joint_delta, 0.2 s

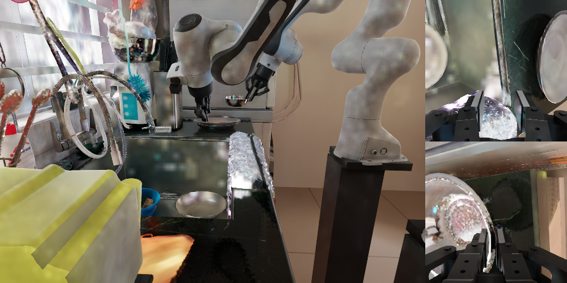R joints -142 18 91 -151 13 171 -15, 356 -611 111, 47 -6 -88, -88 11 -47, 8. L joints -29 27 -6 -108 -54 141 -29, 522 -203 115, -6 -61 -79, -12 -78 62, 30. Camera 432 704 296, 7 -95 -29, -100 -7 0

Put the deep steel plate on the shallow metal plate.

R500500500500500500500492 L502531534549597440488500
